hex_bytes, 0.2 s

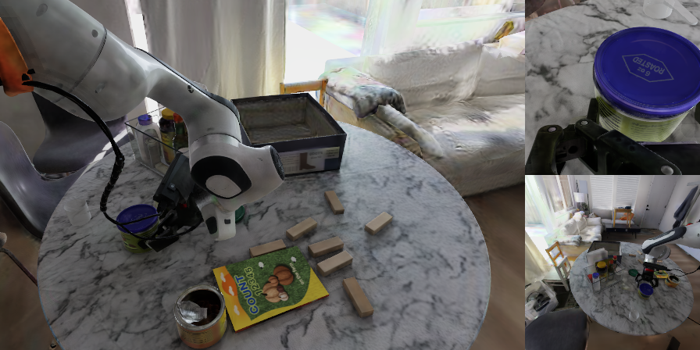R -249 549 548, -83 56 5, 8 3 100, 90. Camera 573, 1 58 81, 100 -1 0

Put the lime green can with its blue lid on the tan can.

817805823800800800000
